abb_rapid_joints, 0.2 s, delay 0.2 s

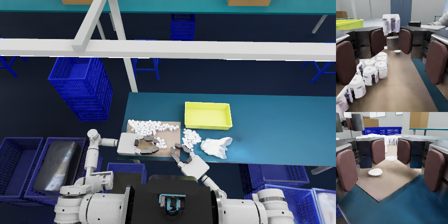R joints 82 -76 37 96 51 14 134, 469 1 34, 73 69 -2, 69 -73 -5, 23. L joints -107 -85 83 -68 -92 101 95, 451 105 73, -4 -100 0, -100 4 -4, 26. Camera -89 2 1332, 55 3 -83, 4 -100 -1
T_ROB_R: MoveAbsJ [82.4,-75.6,37.2,95.8,50.6,13.7,133.6], vmax, fine, tool0;
T_ROB_R: g_MoveTo 23.0;
T_ROB_L: MoveAbsJ [-107.2,-84.5,83.0,-68.0,-92.1,101.0,95.1], vmax, fine, tool0;
T_ROB_L: g_MoveTo 25.9;

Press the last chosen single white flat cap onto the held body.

T_ROB_R: MoveAbsJ [98.0,-59.5,20.4,96.3,52.4,21.5,149.2], vmax, fine, tool0;
T_ROB_R: g_MoveTo 22.6;
T_ROB_L: MoveAbsJ [-106.7,-86.5,84.1,-69.3,-90.8,99.2,94.2], vmax, fine, tool0;
T_ROB_L: g_MoveTo 26.1;
